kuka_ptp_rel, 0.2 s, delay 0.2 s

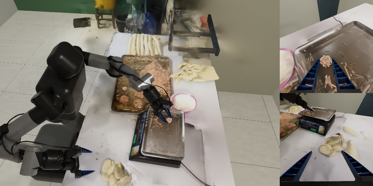R joints 51 -45 -71 -130 65 -65 51, 243 -416 157, 75 30 -59, 38 -93 1, 101. L joints -86 19 -44 -52 -127 -53 -103, 638 -88 117, 64 -43 -64, -56 -83 0, 38. Camera 535 -795 1155, -7 66 -75, 99 10 0

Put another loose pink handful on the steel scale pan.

L: PTP_REL {A1 -3.54, A2 3.37, A3 1.98, A4 -2.29, A5 3.67, A6 -7.40, A7 0.49}
L: GRIP(39.5)
